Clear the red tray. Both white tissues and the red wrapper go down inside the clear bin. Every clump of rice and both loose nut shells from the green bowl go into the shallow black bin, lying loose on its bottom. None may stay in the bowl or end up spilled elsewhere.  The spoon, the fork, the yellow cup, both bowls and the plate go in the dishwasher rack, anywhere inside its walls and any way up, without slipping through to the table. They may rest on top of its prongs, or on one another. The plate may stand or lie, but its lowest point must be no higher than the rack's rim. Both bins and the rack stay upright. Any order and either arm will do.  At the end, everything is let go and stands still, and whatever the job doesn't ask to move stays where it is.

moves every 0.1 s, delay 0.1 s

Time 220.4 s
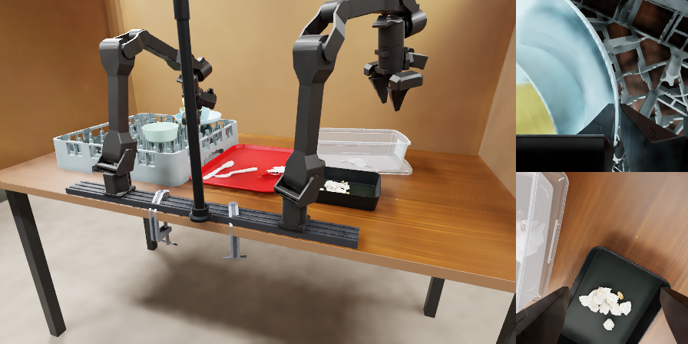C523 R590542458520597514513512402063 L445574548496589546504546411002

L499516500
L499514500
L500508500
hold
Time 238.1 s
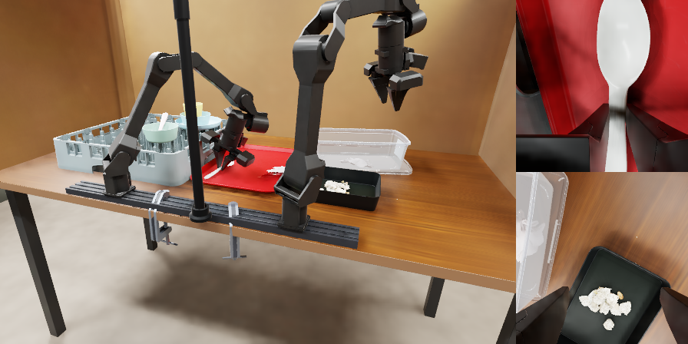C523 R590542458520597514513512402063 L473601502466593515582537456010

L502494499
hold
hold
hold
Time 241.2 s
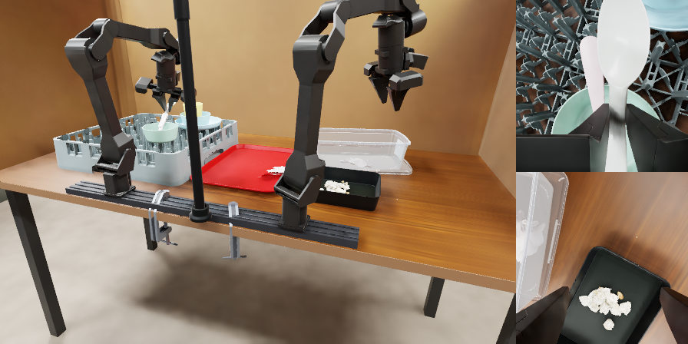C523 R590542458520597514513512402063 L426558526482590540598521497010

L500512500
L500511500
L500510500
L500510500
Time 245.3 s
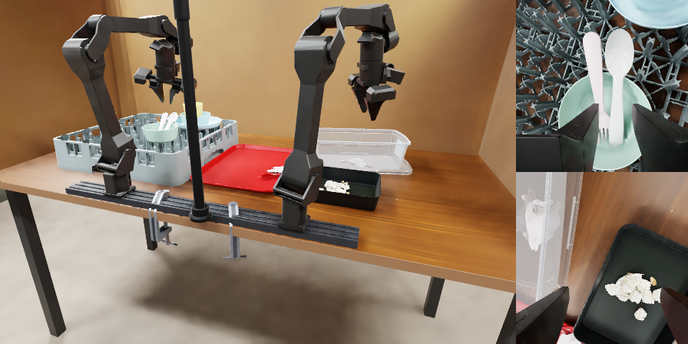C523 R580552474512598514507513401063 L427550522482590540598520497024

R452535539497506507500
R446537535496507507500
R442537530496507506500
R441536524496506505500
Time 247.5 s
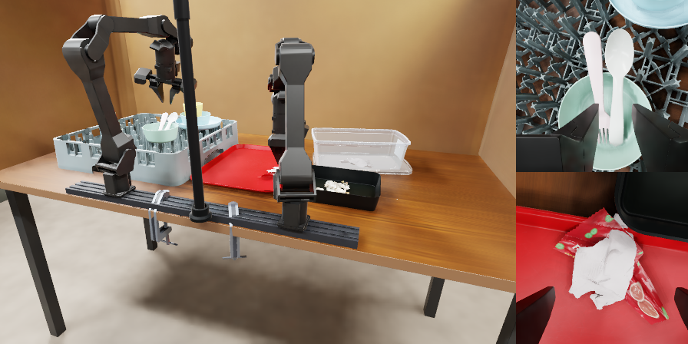C523 R523593495500600498484498401083 L427550522482590540598520497024

R500512501
R500513500
R500513500
R500512499
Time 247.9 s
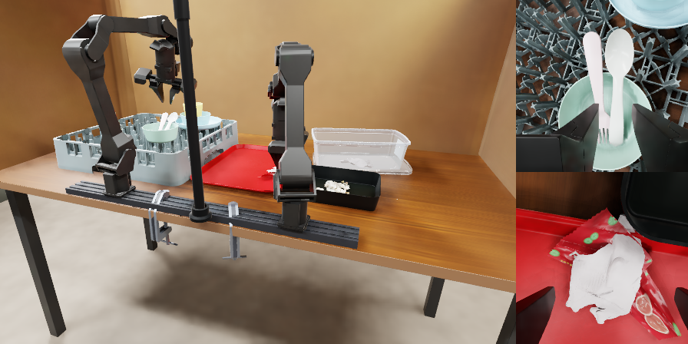C523 R523597496500600498483498401083 L427550522482590540598520497024

R500511500
R500510500
R500509500
R500508500
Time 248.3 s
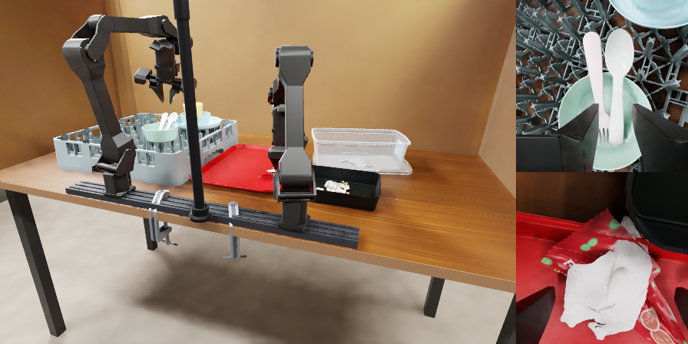C523 R523602496500600498483498401083 L427550522482590540598520497024

R500505500
R500503499
hold
R500500500500501500495
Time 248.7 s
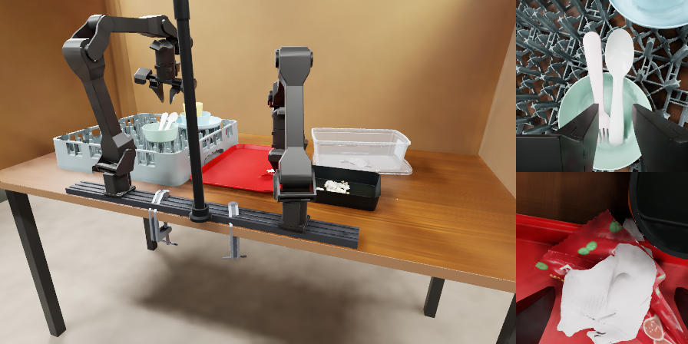C523 R523604496500600498483498401083 L427550522482590540598520497024

R500499500500501500495
R499500500500500500492
R500500500500500500492
R500500500500501500495
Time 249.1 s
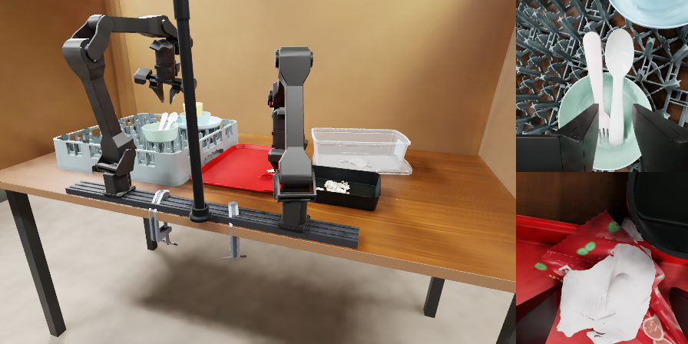C523 R523604495500600498483498402071 L427550522482590540598520497024

R500500500500501500492
R500500500500500500492
R500500500500500500492
R501494500500500500492
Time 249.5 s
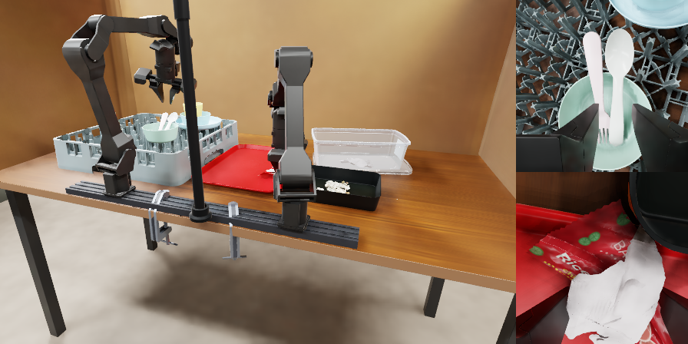C523 R523604496500600498482498402058 L427550522482590540598520497024

R500488500500500500492
R500484502501500500492
R499484501500500500492
R500490501500500500495
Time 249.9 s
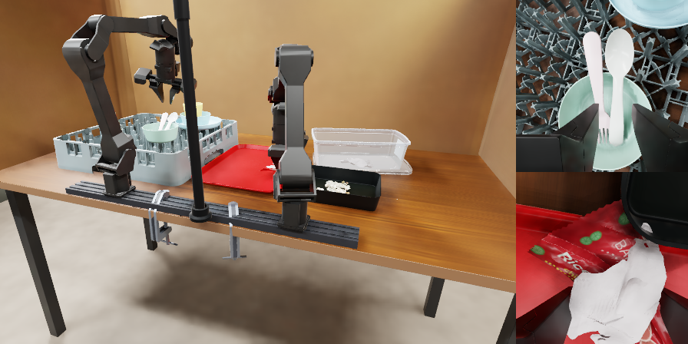C523 R523600495500600497482497402054 L427550522482590540598520497024

R499496500500500500492
R500500500500500500495
R500500500500500500495
R500499500500500500506
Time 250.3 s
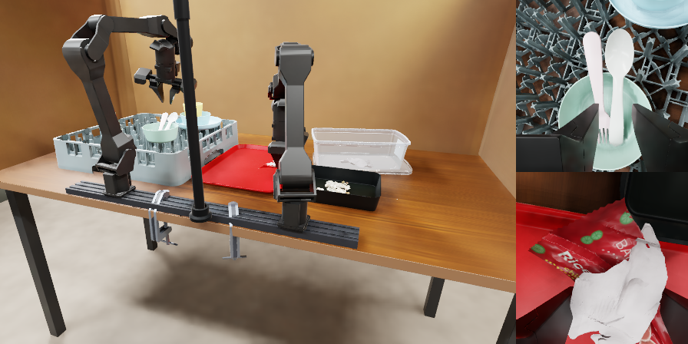C523 R523598495500600497482497402053 L427550522482590540598520497024

R500498502500499500500
R502493506501496500500
R505487512503492500500
R508480517504488500500
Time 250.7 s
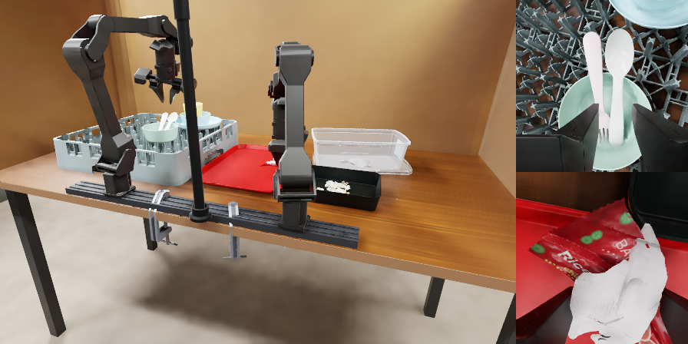C523 R523596497500600498485498401053 L427550522482590540598520497024

R510474521505485499500
R512469523506482499500
R513464524506480498500
R515460523507478497500
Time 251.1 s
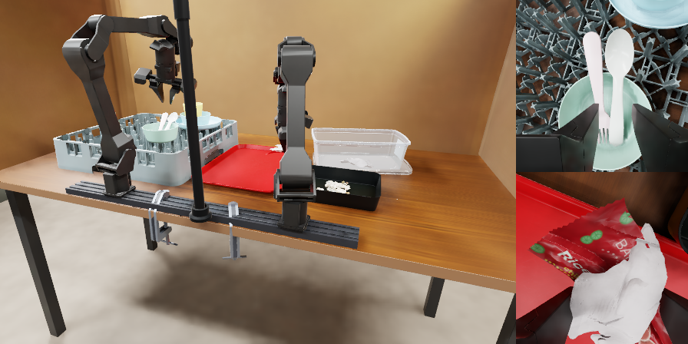C523 R528585506500600506507506400053 L427550522482590540598520497024

R517457521507477496500
R518456518507477495500
R520455515507477495500
R519456511506477494500
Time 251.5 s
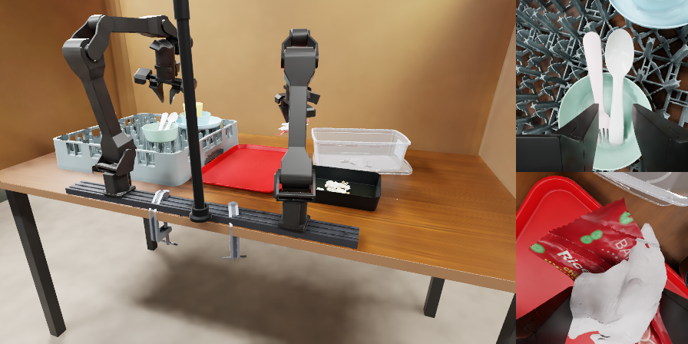C523 R535568514502599515538514409053 L427550522482590540598520497024

R518458508506478493500
R517462504506479493500
R515466501505481493500
R513470500504484494500
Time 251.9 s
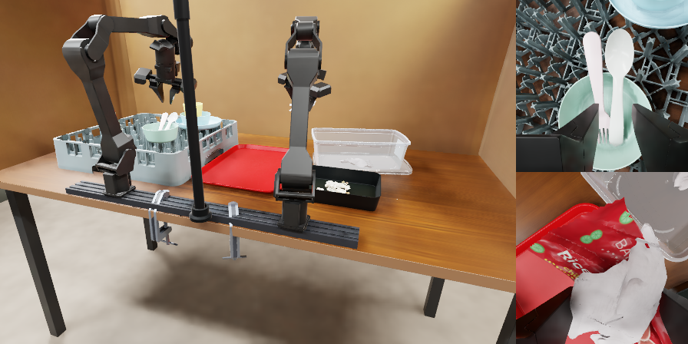C523 R542552517504597525565516426053 L427550522482590540598520497024

R510476499503487494500
R507483498502490496500
R504490499501494498500
R502496500
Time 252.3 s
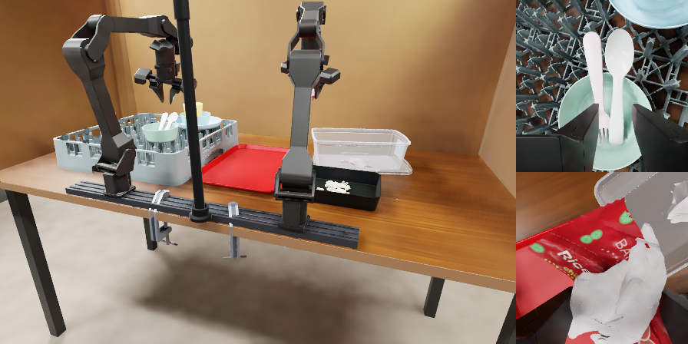C523 R546543517506595529577514438053 L427550522482590540598520497024

hold
hold
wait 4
R504505503500499499500
R518517512499497497500
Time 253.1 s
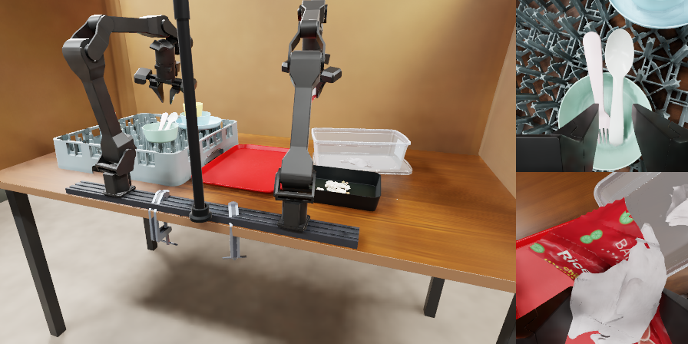C523 R546543517506596529578514439053 L427550522482590540598520497024

R538535521498495496500
R557551526497492494500
R570564524496490493500
R575571517495489493500
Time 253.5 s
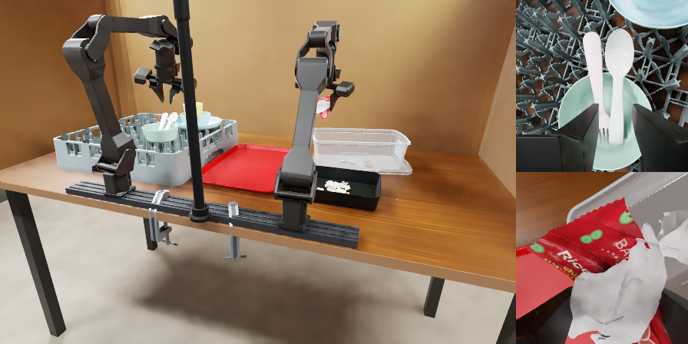C523 R563559525509596527584507446053 L427550522482590540598520497024

R574573507494490494500
R567568499495491495500
R552554495496492496500
R531534495497495498500
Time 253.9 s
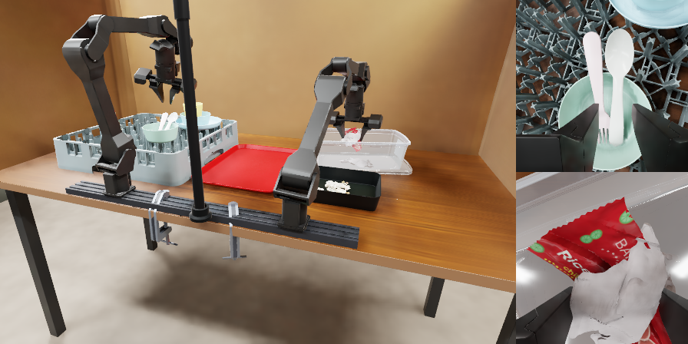C523 R591587527512597521590498457053 L427550522482590540598520497024

R512513497
R502501500
hold
hold
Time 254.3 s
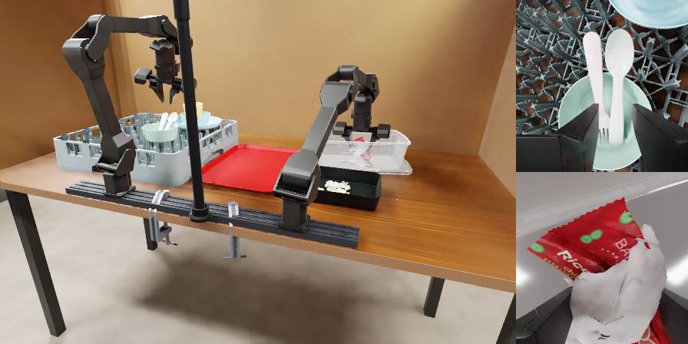C523 R596593526512597520592496460053 L427550522482590540598520497024

hold
hold
R501499500500500499515
R500500500500500500515
R500495500500500500508
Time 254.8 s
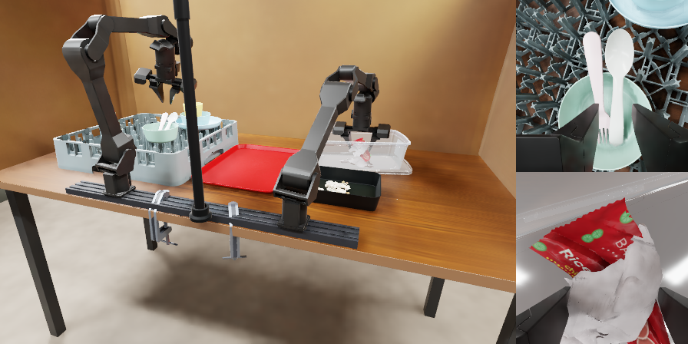C523 R596593526513597520592496460065 L427550522482590540598520497024

R500490500
R500492500
R501496500
hold
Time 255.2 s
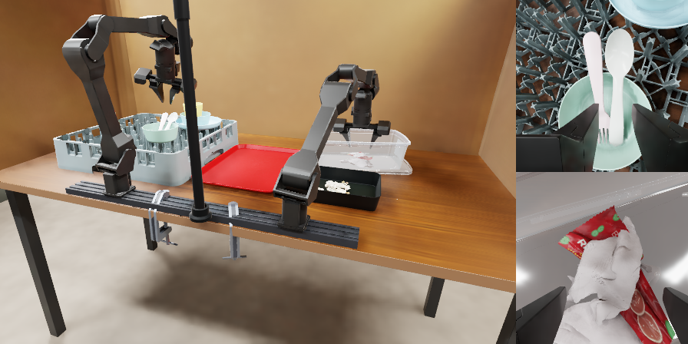C523 R596590526513597520592496460067 L427550522482590540598520497024

hold
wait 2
R501483501504500498500
R502445504512500493500
R501415502519500489500
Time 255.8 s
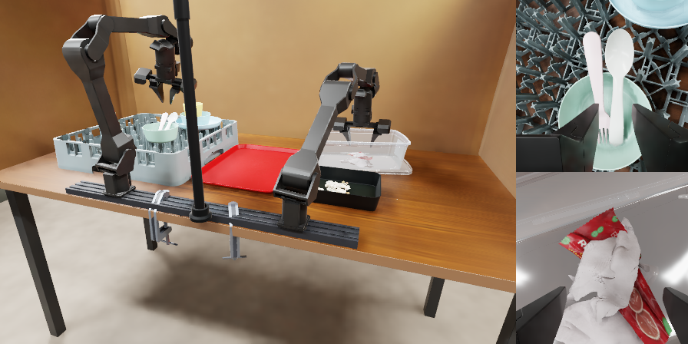C523 R596586526515596523592496460067 L427550522482590540598520497024

R500424500517500490500
R499464499508500495500
R499494499
R499502499
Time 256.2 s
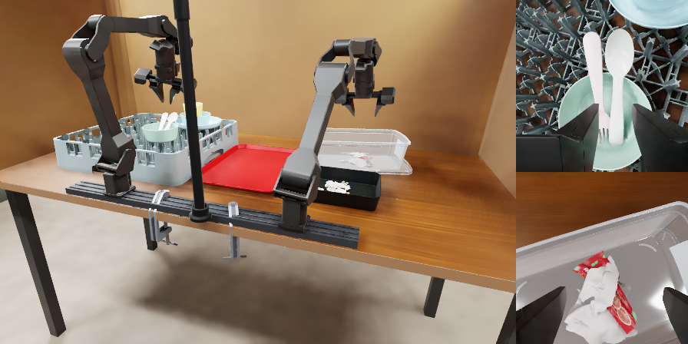C523 R597562527525588540591493459067 L427550522482590540598520497024

hold
hold
hold
hold
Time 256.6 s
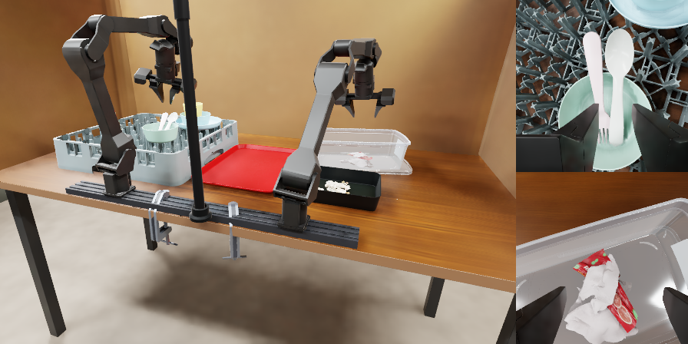C523 R597563527525588540591493459067 L427550522482590540598520497024

hold
hold
hold
hold
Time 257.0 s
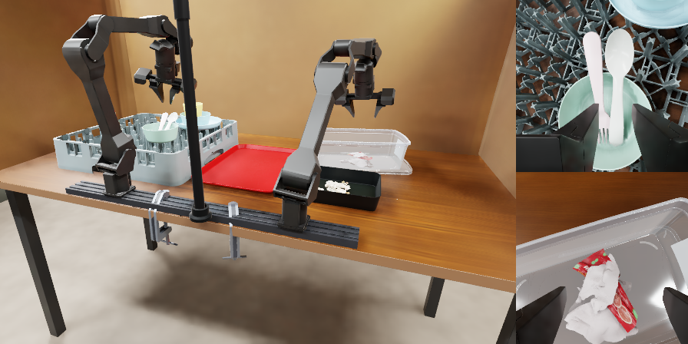C523 R597563526525588540591493459067 L427550522482590540598520497024

hold
hold
hold
hold
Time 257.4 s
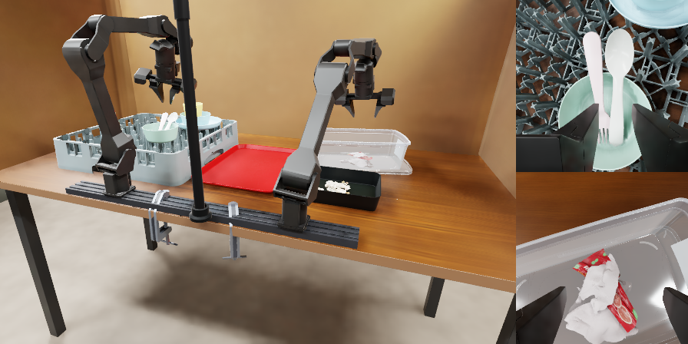C523 R597563527525588540591493459067 L427550522482590540598520497024

done
